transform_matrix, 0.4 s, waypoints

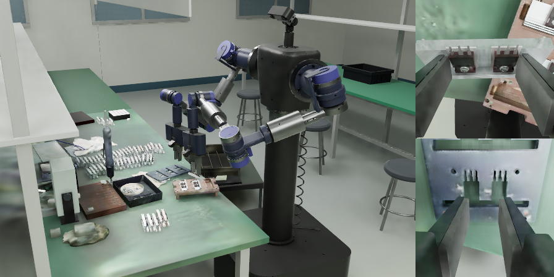R 398 -249 72, 1 0 -100, 38 -92 0, 20. L 410 76 139, 1 19 -98, 13 -97 -19, 46. Camera 936 1678 903, -32 -88 -34, -94 34 0
right matrix: 0.924 0.382 0.008 0.398 0.382 -0.924 0.000 -0.249 0.007 0.003 -1.000 0.072; gripper: 0.020
left matrix: 0.991 0.133 0.014 0.410 0.128 -0.974 0.189 0.076 0.039 -0.185 -0.982 0.139; gripper: 0.046

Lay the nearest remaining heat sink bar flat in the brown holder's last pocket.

right matrix: 0.925 0.381 0.009 0.398 0.381 -0.925 0.001 -0.249 0.009 0.003 -1.000 0.072; gripper: 0.019
left matrix: 0.948 -0.075 -0.309 0.368 -0.007 -0.977 0.214 0.052 -0.318 -0.201 -0.927 0.108; gripper: 0.027
